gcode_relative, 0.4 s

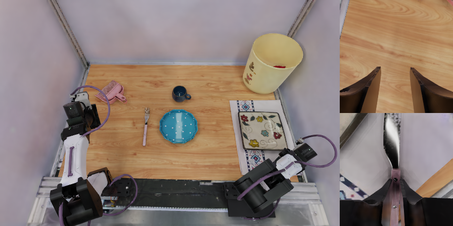R 108 -467 18, 32 -35 -88, -73 -69 1, 12. L 271 390 146, 73 19 -66, 25 -97 0, 42. Camera -166 12 966, 51 3 -86, 2 -100 -2

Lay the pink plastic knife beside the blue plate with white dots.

T1 G91 G1 X-0.5 Y0.9 Z6.1 A0.6 B0.3 C-13.6 S0.0
T2 G91 G1 X0.0 Y0.0 Z0.0 A0.0 B0.0 C0.0 S42.3
